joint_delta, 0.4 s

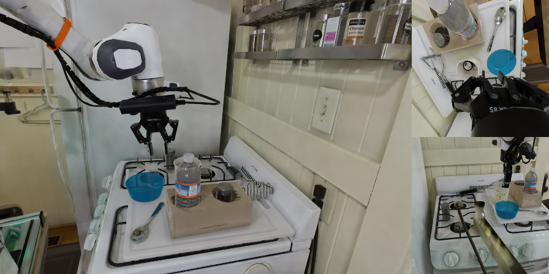R joints 21 -20 -8 -147 -9 134 -48, 437 82 219, 12 -5 -99, -90 41 -13, 41. Camera 258 -543 492, 45 83 -32, 89 -46 6

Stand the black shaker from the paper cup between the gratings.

R503687439710597414316501
